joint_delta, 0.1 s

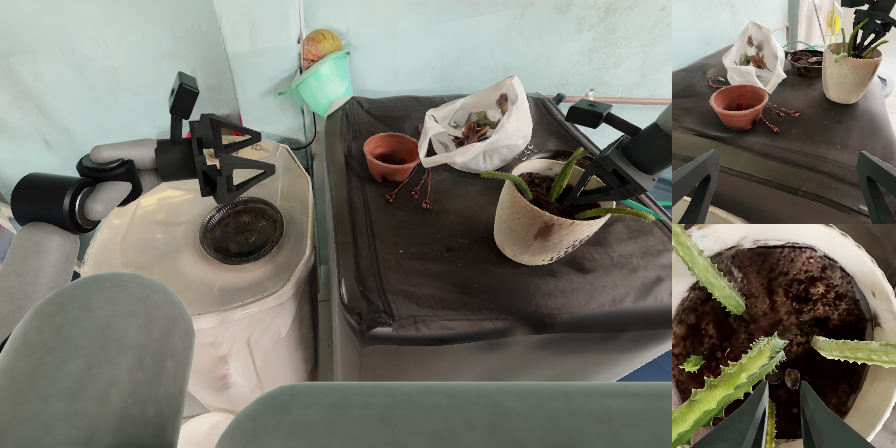R joints -85 75 -84 -100 57 41 -38, 457 -318 132, 26 27 -93, 67 -74 -2, 20. L joints 13 45 32 -135 46 31 -67, 480 174 195, 36 -92 -14, -93 -37 0, 89. Torso joints 709. Base. Camera 62 59 472, 70 1 -72, 0 -100 -1

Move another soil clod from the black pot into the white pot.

R462514519525461517417501 L500500500500500500500499 B500500500
